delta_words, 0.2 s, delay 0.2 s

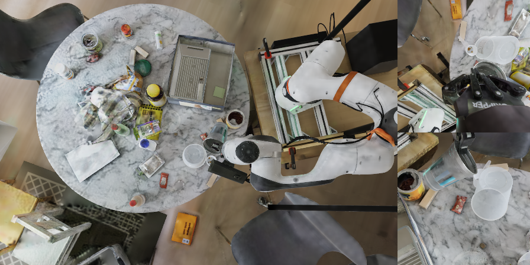R 101 1201 98, -14 99 8, -92 -16 36, 7. Camera 1356, 0 99 14, 100 0 0

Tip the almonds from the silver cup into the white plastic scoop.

R left 18 up 6 away 53 tipnear 18 ccw 4 tipleft 7 close 1
